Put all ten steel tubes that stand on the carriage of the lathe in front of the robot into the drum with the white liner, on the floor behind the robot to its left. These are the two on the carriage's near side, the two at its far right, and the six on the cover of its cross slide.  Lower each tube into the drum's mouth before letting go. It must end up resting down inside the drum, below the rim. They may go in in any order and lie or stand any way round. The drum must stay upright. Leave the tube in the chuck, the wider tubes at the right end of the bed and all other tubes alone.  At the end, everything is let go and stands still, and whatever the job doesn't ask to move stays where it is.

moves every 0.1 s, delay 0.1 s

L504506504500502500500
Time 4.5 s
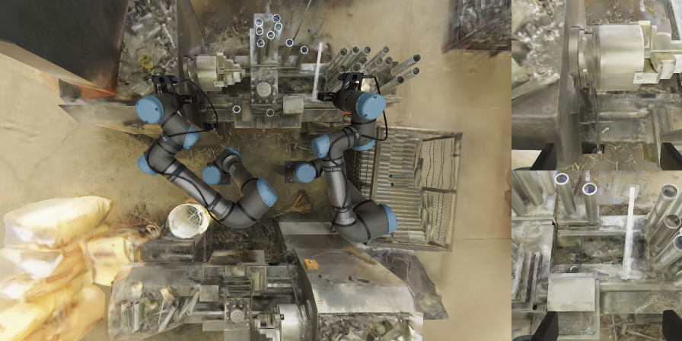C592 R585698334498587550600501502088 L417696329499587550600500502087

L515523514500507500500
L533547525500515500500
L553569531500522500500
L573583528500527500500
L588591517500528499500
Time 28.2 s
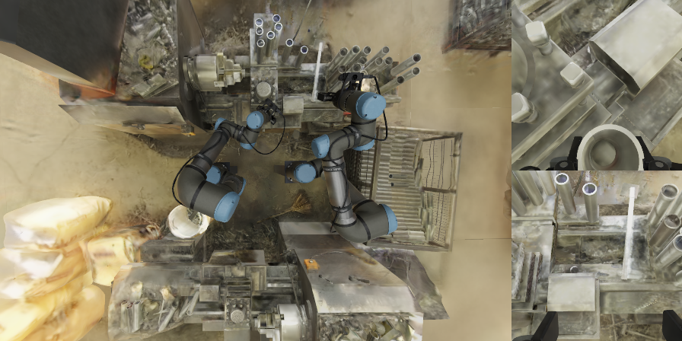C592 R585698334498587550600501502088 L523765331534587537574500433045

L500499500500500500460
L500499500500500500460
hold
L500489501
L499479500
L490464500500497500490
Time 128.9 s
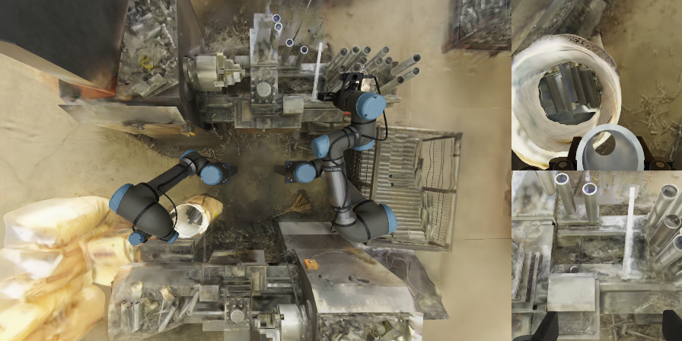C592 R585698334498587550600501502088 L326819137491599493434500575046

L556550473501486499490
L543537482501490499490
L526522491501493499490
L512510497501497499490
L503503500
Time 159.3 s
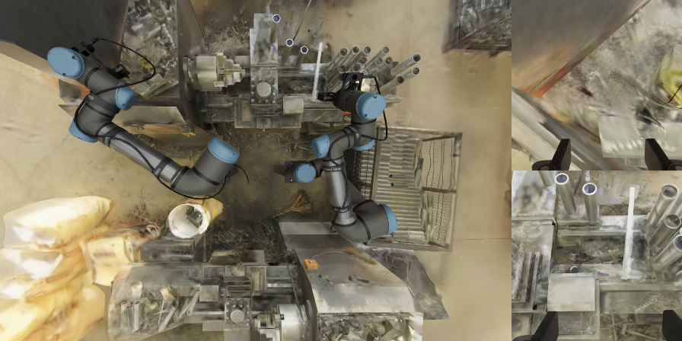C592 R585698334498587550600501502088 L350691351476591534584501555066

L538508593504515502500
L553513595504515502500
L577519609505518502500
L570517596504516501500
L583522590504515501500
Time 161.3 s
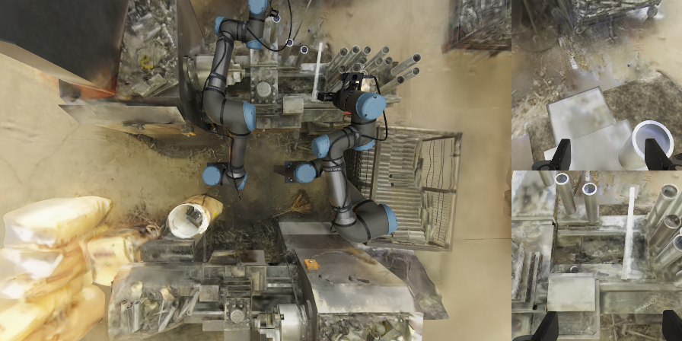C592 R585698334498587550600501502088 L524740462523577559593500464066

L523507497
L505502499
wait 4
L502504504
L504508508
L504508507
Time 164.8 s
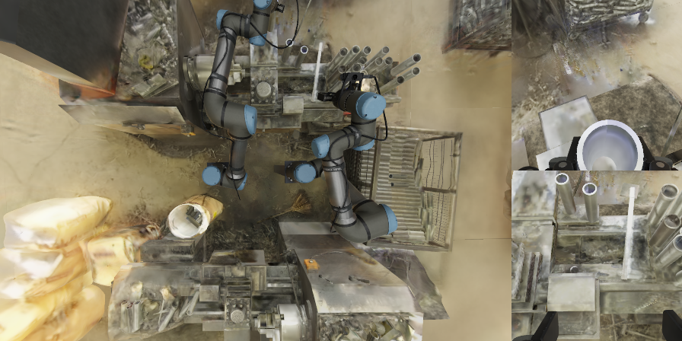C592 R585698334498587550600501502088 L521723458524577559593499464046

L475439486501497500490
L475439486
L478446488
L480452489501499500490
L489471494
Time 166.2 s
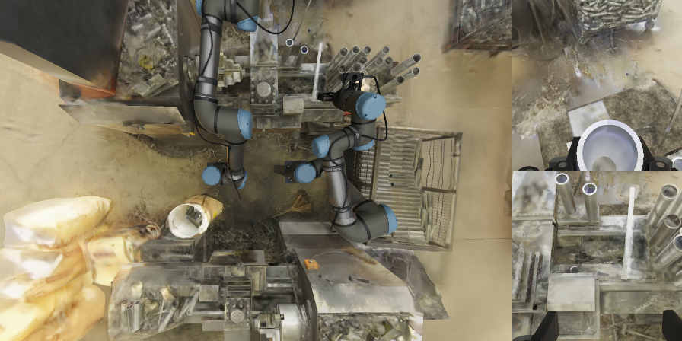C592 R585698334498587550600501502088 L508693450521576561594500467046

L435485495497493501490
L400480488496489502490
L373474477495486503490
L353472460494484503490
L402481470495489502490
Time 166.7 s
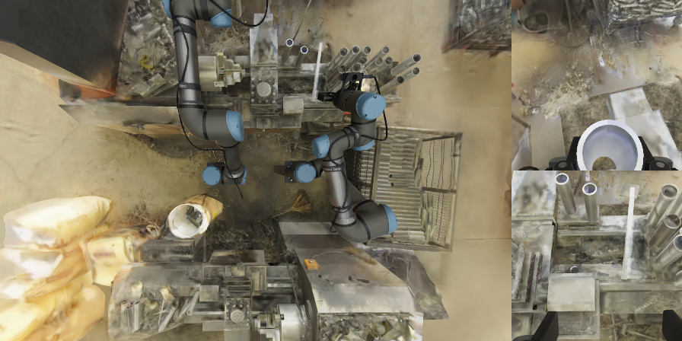C592 R585698334498587550600501502088 L462683442508581559599501485046

L397482457495488501490
L383481437493484501490
L395484442494486501490
L404485430494486501490
L399490409493484500490
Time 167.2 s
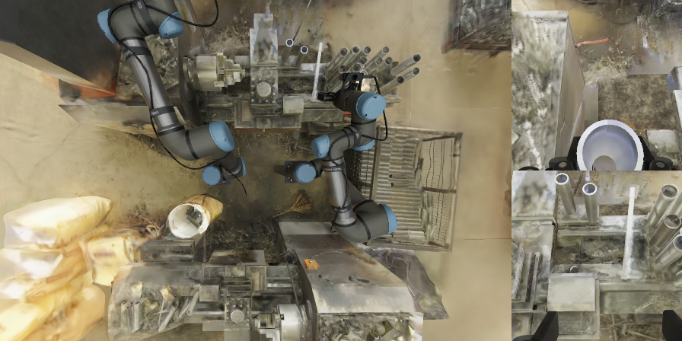C592 R585698334498587550600501502088 L420675419496585552600502503046

L410490419494485500490
L427494412494485499490
L432498396493483498490
L439499407494485499490
L458502410495486498490
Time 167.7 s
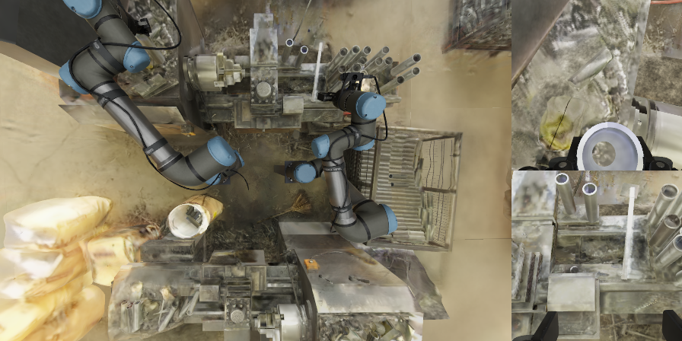C592 R585698334498587550600501502088 L382671375485590541596503529046

L466509401494484497490
L464513367492478495490
L484516384493480495490
L496520400494483495490
L505520418495485496490
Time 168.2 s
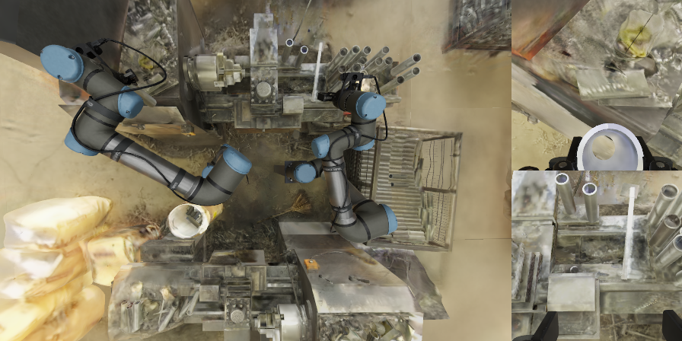C592 R585698334498587550600501502088 L370675326481594527584501554046

L508519436497488496490
L509515455498491497490
L506511474499495498490
L503506490
L500503498
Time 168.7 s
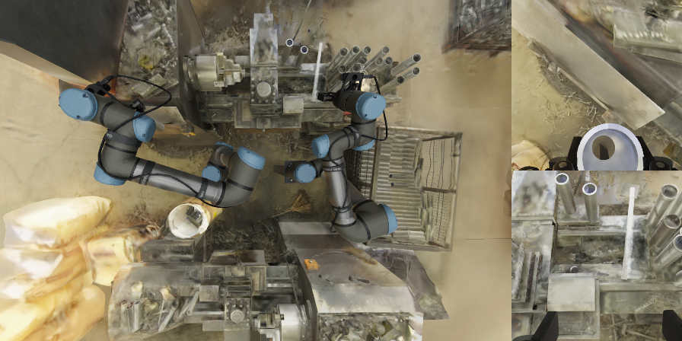C592 R585698334498587550600501502088 L374681302481596521575500567046

L500502500
L500502500
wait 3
L494503499499499499490
L479508497499496499490
L456517493499491499490
L431526486500486500490
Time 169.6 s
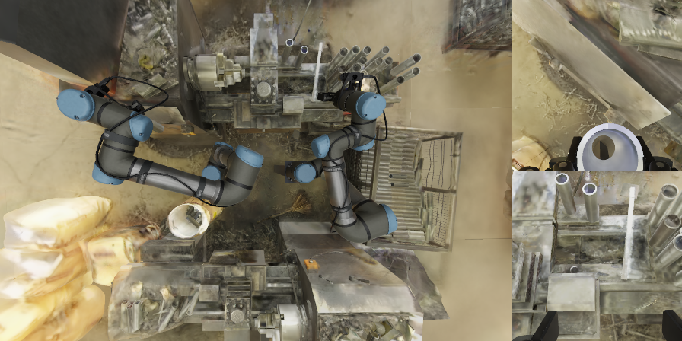C592 R585698334498587550600501502088 L369684302482597519573500569046

L412539474499482499490
L397550458499479498490
L388562439499476497490
L385573418499473497490
L428549442499482498490
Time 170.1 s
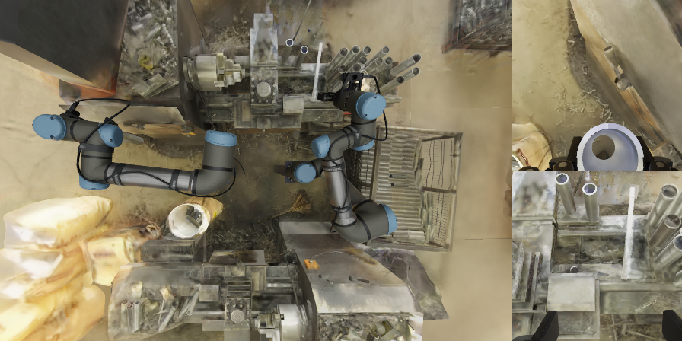C592 R585698334498587550600501502088 L321709279480597511544499590046

L434556428499480498490
L433571404500477498490
L442564412500479498490
L456568404500479498490
L465582383500475498490
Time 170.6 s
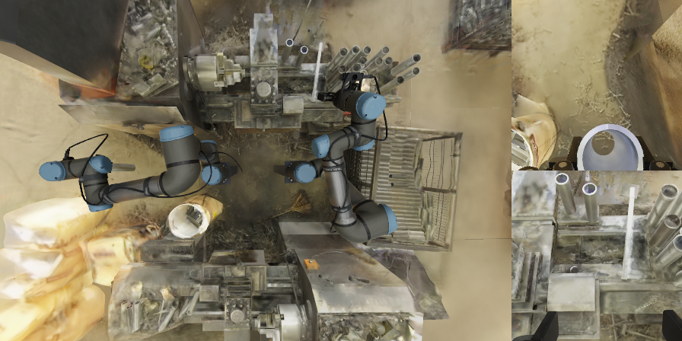C592 R585698334498587550600501502088 L297734245481598505517499599046

L472572395499478498490
L490574395500478497490
L505584381500475497490
L507575394500478498490
L523572403500480498490
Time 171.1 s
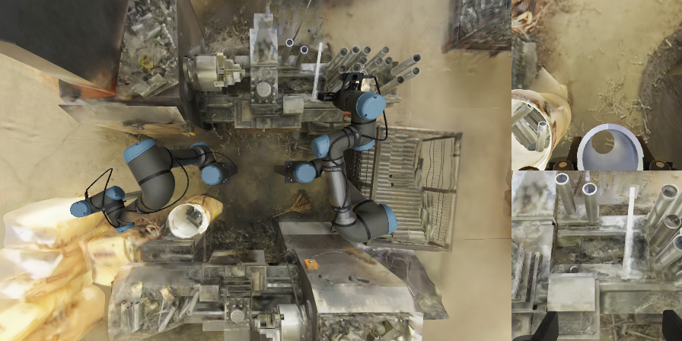C592 R585698334498587550600501502088 L292775186485599497474499597046

L538580398501477498490
L537571409501479498490
L544565424501481498490
L556568426501480498490
L551560434501482498490
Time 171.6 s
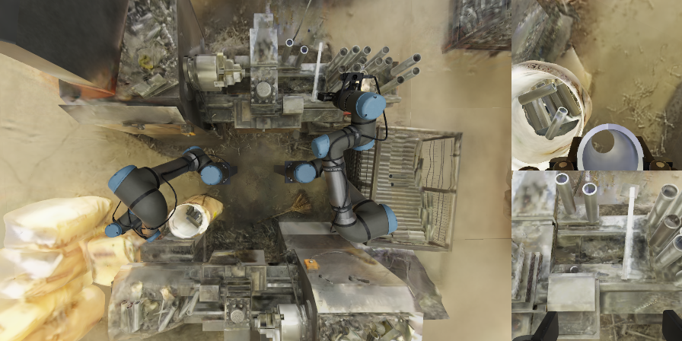C592 R585698334498587550600501502088 L311807148490599494446500584046

L551552450501484499490
L556551454500483499490
L575565446501479498490
L561550463501484499490
L546537475501488499490
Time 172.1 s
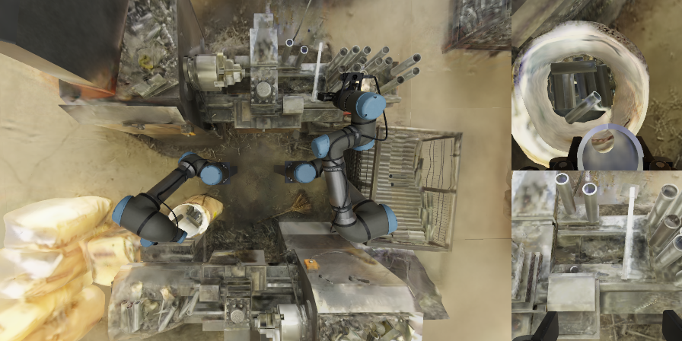C592 R585698334498587550600501502088 L338832127494600493425500566046

L528521487500493499490
L512509494500496500490
L503502499
hold
hold
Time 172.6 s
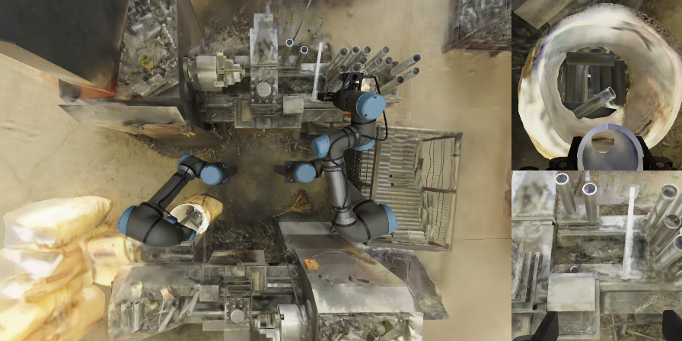C592 R585698334498587550600501502088 L345837124494600493421500561046

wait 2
L499507497
L494525490
L489551481498500501490
L486576476497500502490
L487595480497500502490
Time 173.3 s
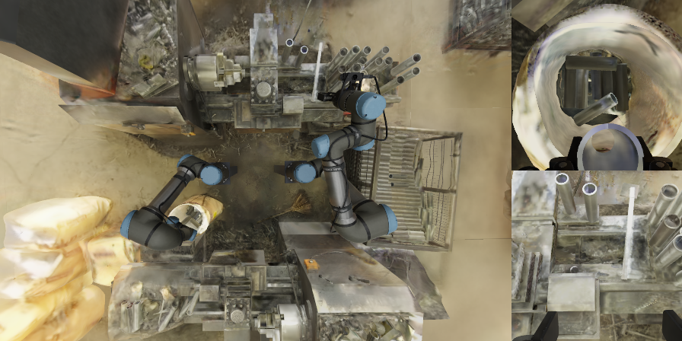C592 R585698334498587550600501502088 L343853119493599491421500561046

L490605487497500502490
L495607496497500502490
L499599505497501503490
L501580509498501502490
L502552509
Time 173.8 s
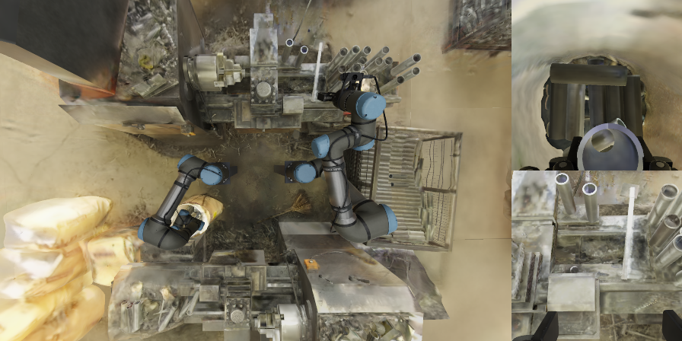C592 R585698334498587550600501502088 L340895117490599487421500561046

L501522503
L500505500
hold
hold
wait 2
L499499499500500501520
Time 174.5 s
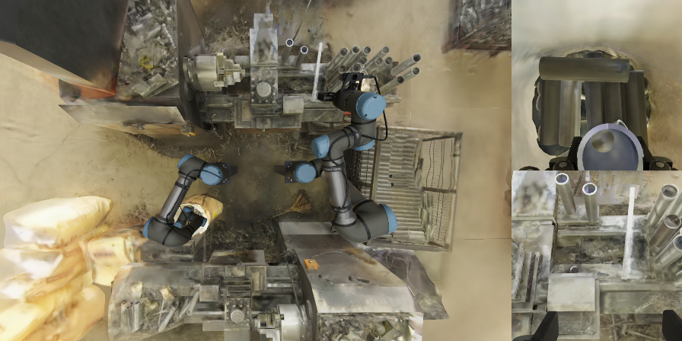C592 R585698334498587550600501502088 L341904118490599487421500562046

L499499500500500501520
L499499500500500500519
L501500501500500500515
L501491501
L500481500
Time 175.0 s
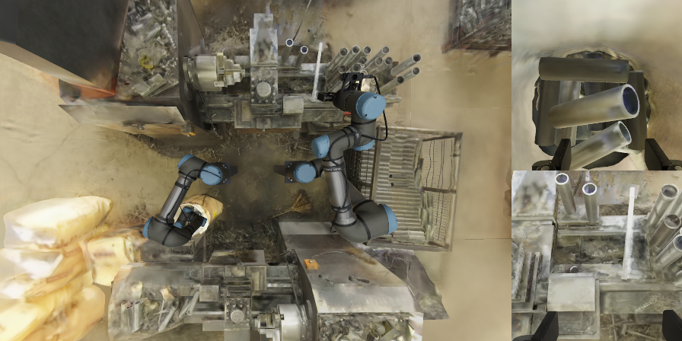C592 R585698334498587550600501502088 L341904118489598486421500562066

L500466500
L500457500
L500446500
L500441500
L497439505
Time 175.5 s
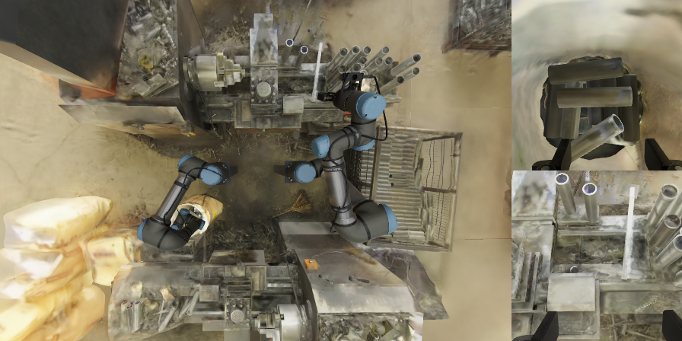C592 R585698334498587550600501502088 L341883118489598486421500562066

L495440510501502499500
L489445520501504498500
L485448527502506498500
L480452534502508498500
L480454536502508498500
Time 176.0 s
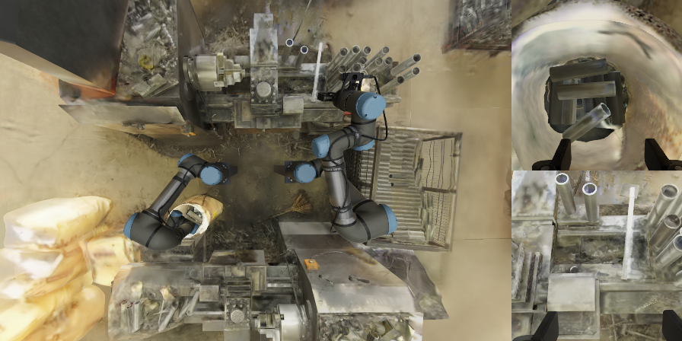C592 R585698334498587550600501502088 L336860125490599489425500566066

L478456538502509497500
L479457539502508497500
L481461534502508498500
L484466530502507498500
L491481517502504499500
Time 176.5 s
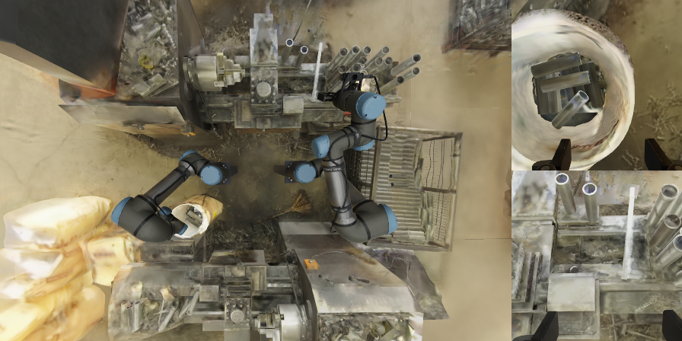C592 R585698334498587550600501502088 L327840141492599493434500575066

L496492508
hold
hold
hold
L496496504500501500500
L482484513499505501500
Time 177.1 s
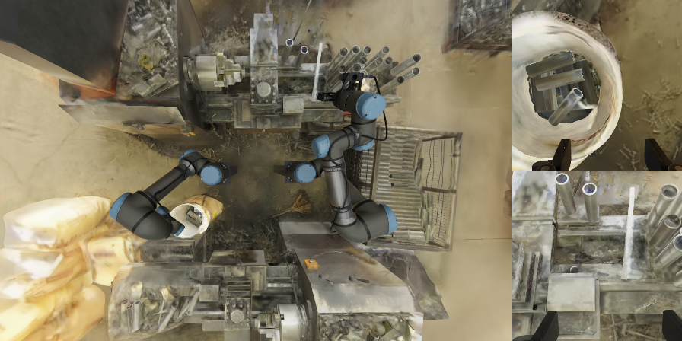C592 R585697334498587550600501502088 L325837144493600494436500577066

L463464528499510501500
L445443546499516502500
L435423567499520503500
L432407589498525504500
L457435564499517503500
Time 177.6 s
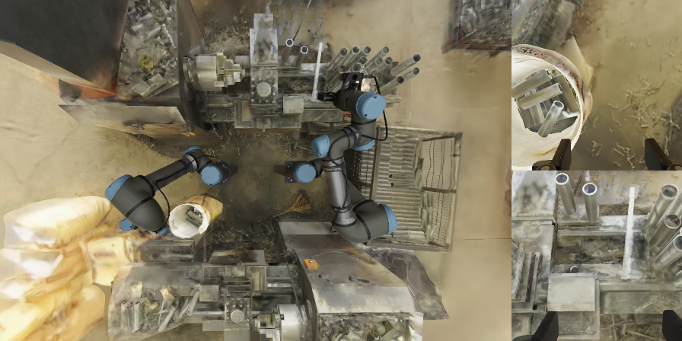C592 R585698334498587550600501502088 L304814164489599495453499589066

L462427578499519503500
L468411605500522504500
L472420593499520504500
L489417601499521504500
L506404621500525504500
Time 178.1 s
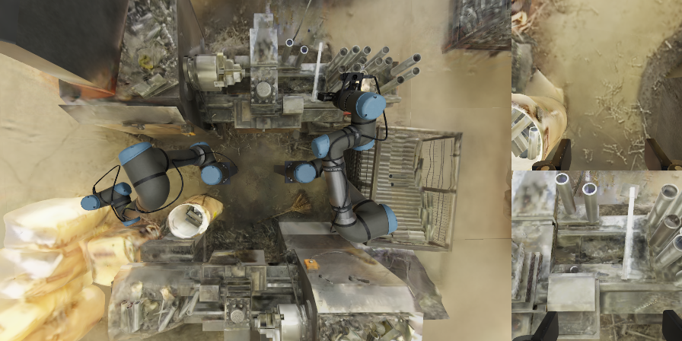C592 R585698334498587550600501502088 L287777205483598498485499599066

L506414607500522504500
L526418603500521504500
L549411613500524503500
L544420598500521504500
L557428585501519503500
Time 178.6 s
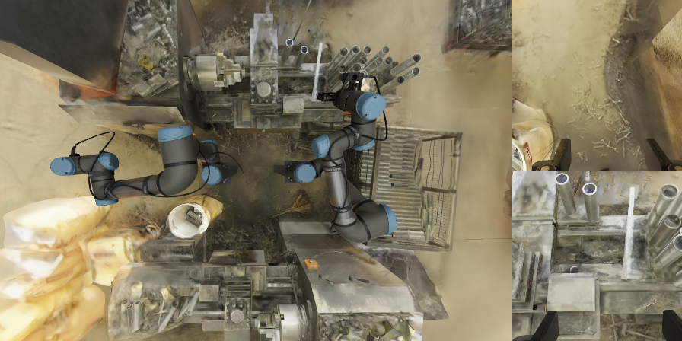C592 R585698334498587550600501502088 L300732261477597507525499597066

L575428583501521503500
L567436573501519503500
L568447554501516503500
L575451548501516502500
L595440554501520503500
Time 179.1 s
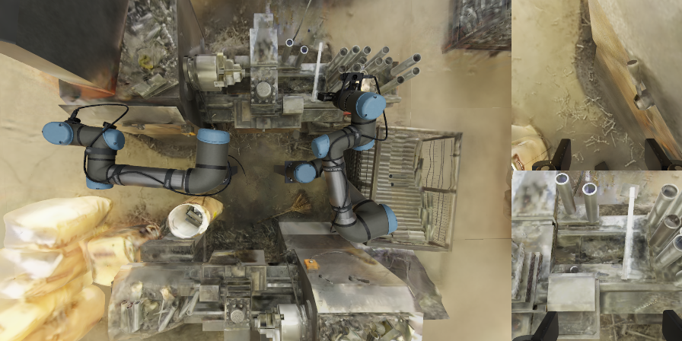C592 R585698334498587550600501502088 L331706291476596514550500587066

L574458533501515502500
L546475517501509502500
L520490507501504501500
L505497502
hold
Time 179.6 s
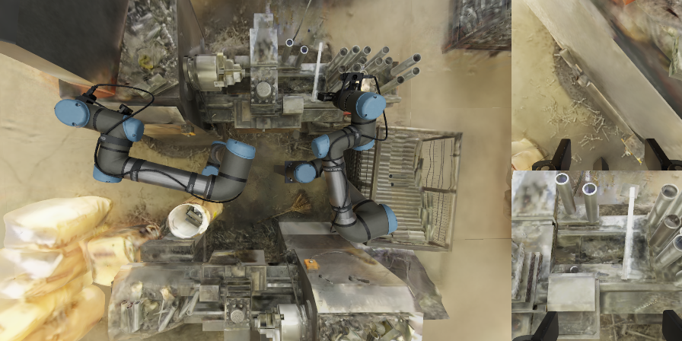C592 R585698334498587550600501502088 L351694300476595519562500579066

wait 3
L499500504
L498499513500503500500
L496498528500506501500
L496497545501510501500
L498498562501513502500
L503499579501516502500
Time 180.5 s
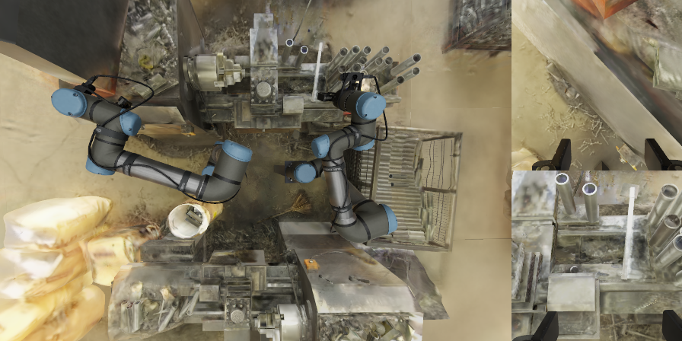C592 R585698334498587550600501502088 L350694312477595522569500573066

L511502594502518502500
L522505609502520502500
L537511621503522502500
L556516631503524502500
L578523635503525502500
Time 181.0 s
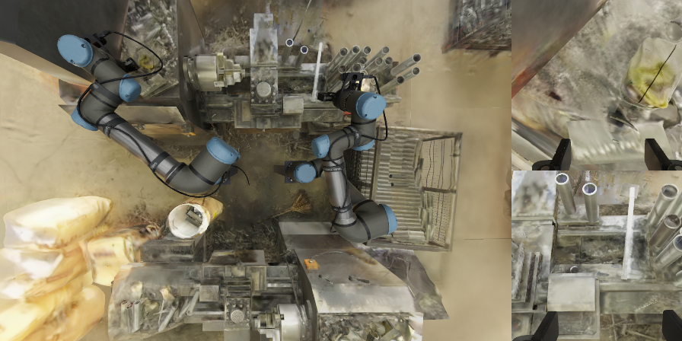C592 R585698334498587550600501502088 L359696359482593531588501548066

L557516587502516501500
L571521585502516501500
L597528594503519500500
L588525582502517500500
L599529572502517500500
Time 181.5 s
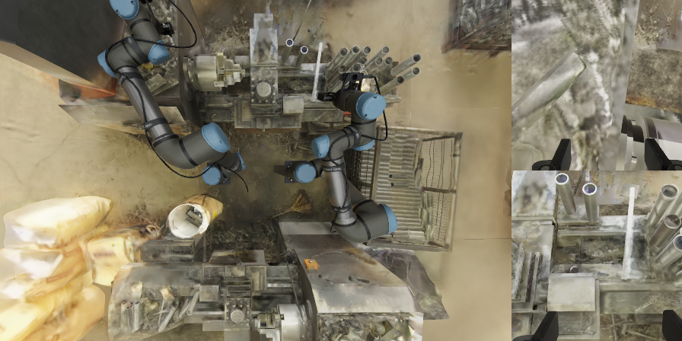C592 R585698334498587550600501502088 L394707408492592539598501518066

L625535573503519500500
L612532563503517500500
L617535549503516500500
L638541542503518500500
L624537535502516500500
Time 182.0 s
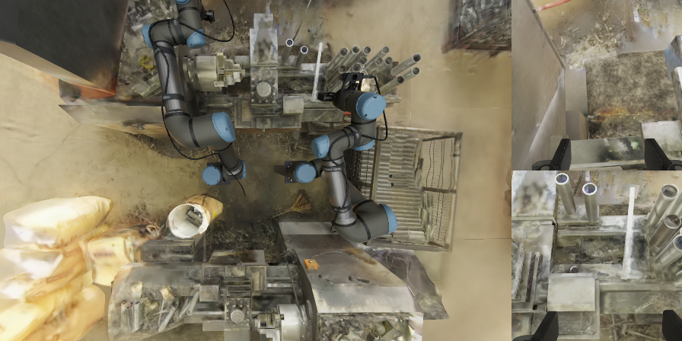C592 R585698334498587550600501502088 L443721436503590544600501492066

L620537521502514499500
L634541511502515499500
L619537508502514499500
L606535498501512499500
L610536490502512499500
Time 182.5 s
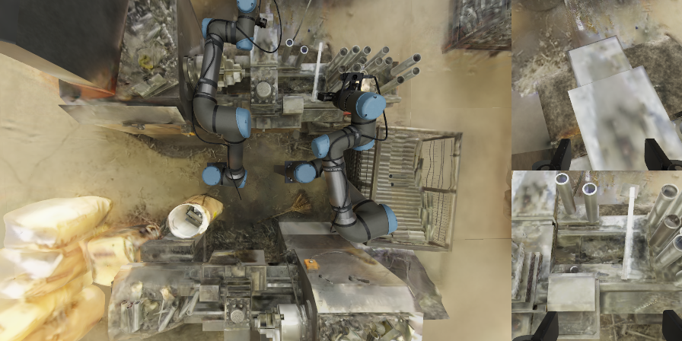C592 R585698334498587550600501502088 L502739445515588545595500468066

L597532490501510499500
L579528486501509499500
L573525484501508499500
L584530479501510499500
L550518486501505500500
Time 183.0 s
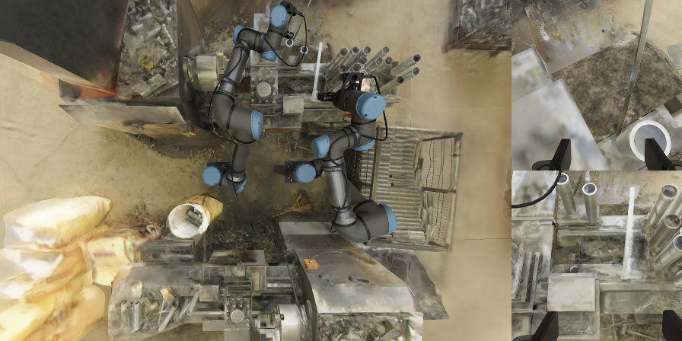C592 R585698334498587550600501502088 L547753439524587543588500452066

L520509494
L505503499
hold
hold
hold
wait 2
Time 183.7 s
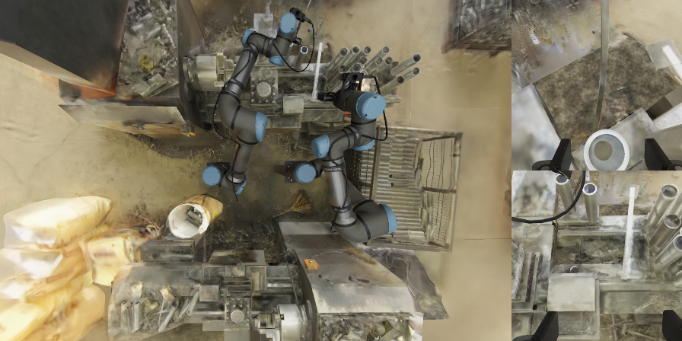C592 R585698334498587550600501502088 L552755438525587543587500451066

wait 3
L501505501
L501511502
L501511502499501499500
L501512500
L500515499
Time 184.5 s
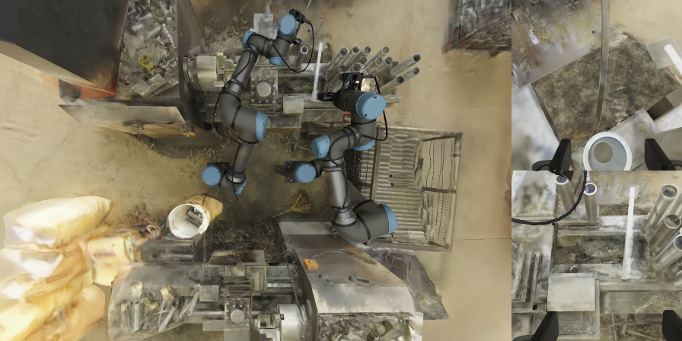C592 R585698334498587550600501502088 L552758438525587543587499450066

L500517500
L500518500
L500518500
L500518499
L500518499
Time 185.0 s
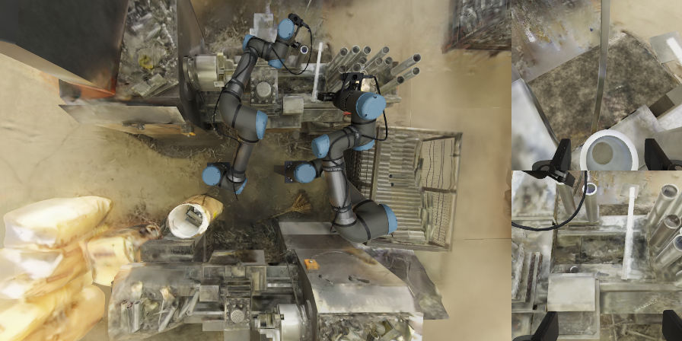C592 R585698334498587550600501502088 L552765438526587543587499450066

L500512499
L500506499500500501460
L500502499500500501460
L500501499500500500460
L500500500500500500460
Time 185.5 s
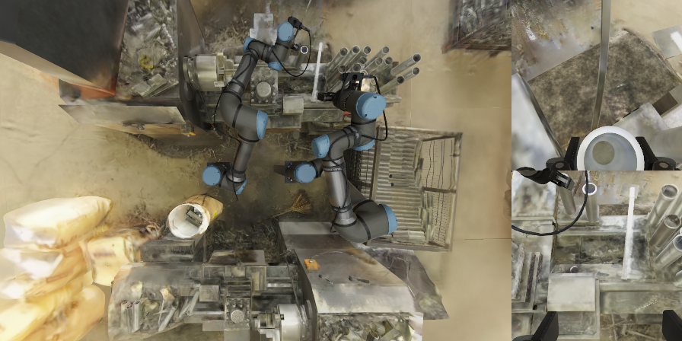C592 R585698334498587550600501502088 L552769438525587543587500450046

L500500499500500500460
L499500499500500500460
L500500499500500500460
L500499500
L500491500
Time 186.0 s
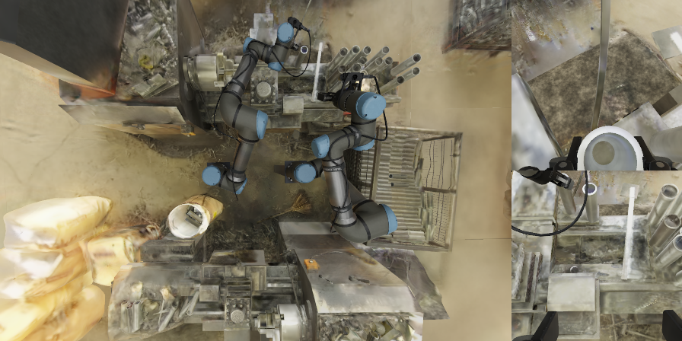C592 R585698334498587550600501502088 L552769438525587543587499450046

L500482500
L495465498
L491453496
L480446490501498499490
L474447486501497500490
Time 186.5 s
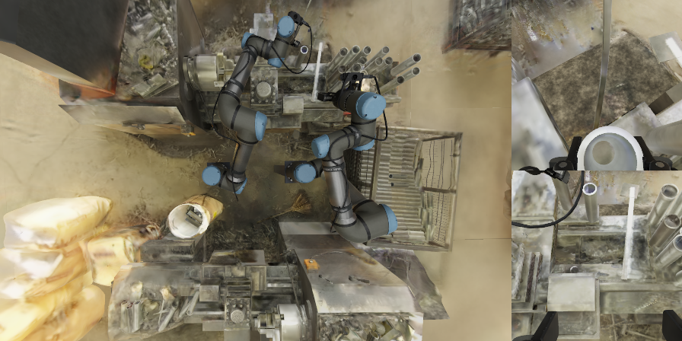C592 R585698334498587550600501502088 L550758437525587542587499450046

L466448481501496500490
L464451480501497500490
L462454479500497499490
L463453479501497499490
L462453479501497500490
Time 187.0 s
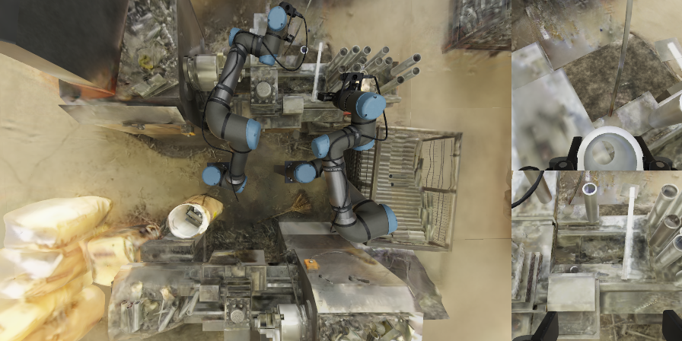C592 R585698334498587550600501502088 L535737428523587544589499455046

L462453478501497500490
L462453479500497500490
L462454479500496500490
L462453479501497500490
L463454479501497500490
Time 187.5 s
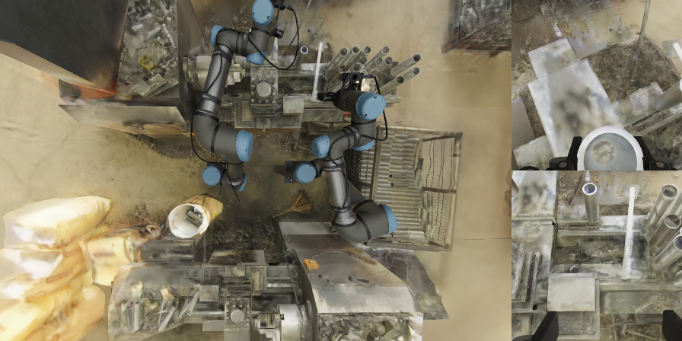C592 R585698334498587550600501502088 L518717417520587545592499460046

L463454478501497500490
L463454478500496500490
L466459480501497500490
L470464483501498500490
L483477491
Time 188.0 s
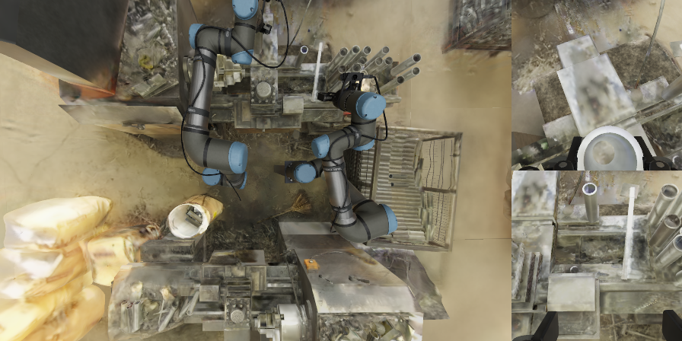C592 R585698334498587550600501502088 L502698408518587546593500464046

L493490496
L501496500
L501497500
L500497500
L500497501
L500497501
L500498500
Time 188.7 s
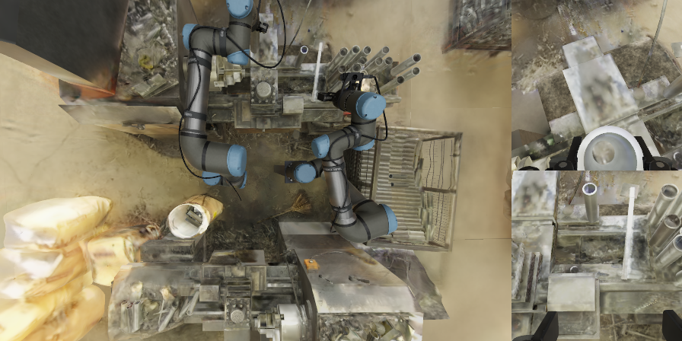C592 R585698334498587550600501502088 L499694406518587546594500465046

hold
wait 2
L494499501499499500490
L476497502499496500490
L450492503499492500490
L423488502499489501490
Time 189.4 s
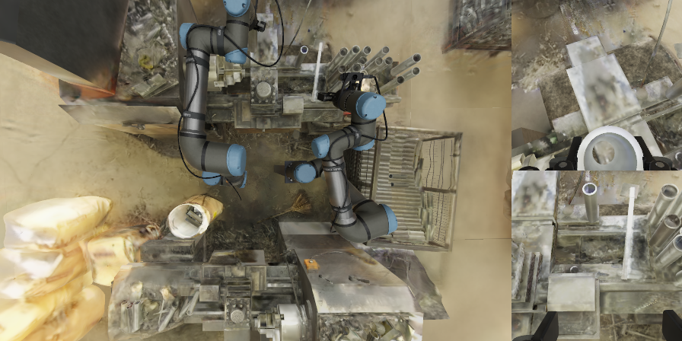C592 R585698334498587550600501502088 L494693406516587547595500467046

L400485498497486501490
L382483490497483501490
L369481479496479501490
L361480466496477501490
L358479451496476501490
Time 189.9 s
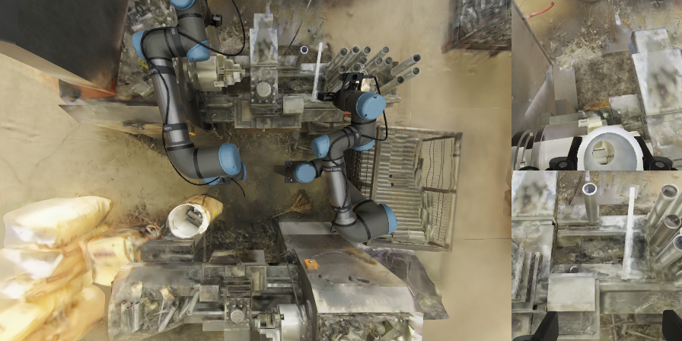C592 R585698334498587550600501502088 L444685401503589545600500493046

L361480436496475500490
L369481422496474499490
L380482412495473499490
L394483403495473499490
L410486399495474498490
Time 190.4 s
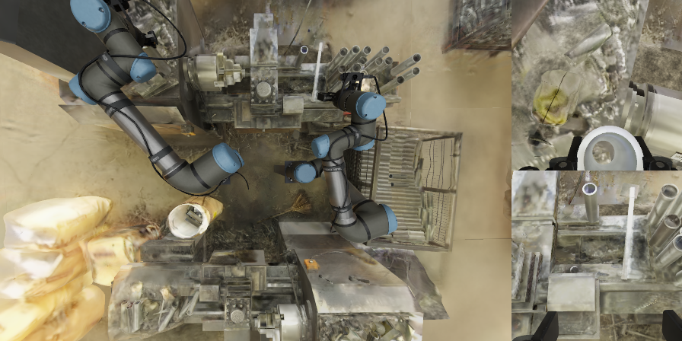C592 R585698334498587550600501502088 L379675362485592535593501538046

L427489398496475498490
L443490402497477498490
L458492409497479498490
L470494418498481497490
L481496431498483497490
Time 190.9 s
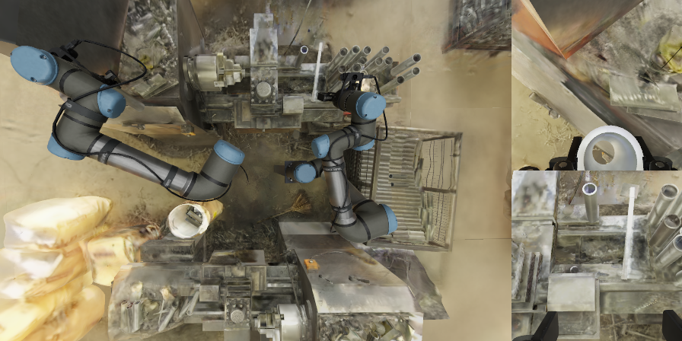C592 R585698334498587550600501502088 L355671321478594525575501566046

L488497444499486498490
L493498459499490499490
L497500475499494499490
L499501489
L500501497
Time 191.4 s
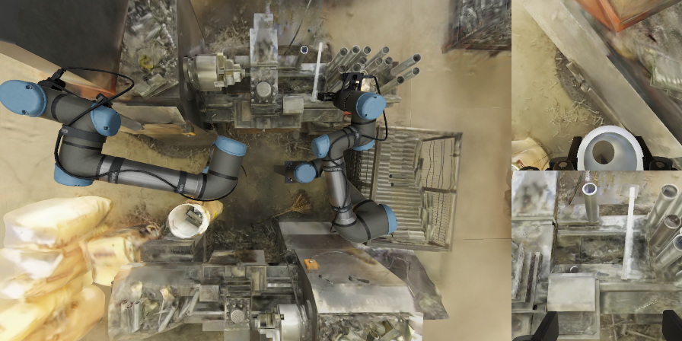C592 R585698334498587550600501502088 L351670300476595519562500579046

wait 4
L495503499500499500490
L479510494500496500490
L457522486500492499490
L434537474499488498490
L417550461499485497490
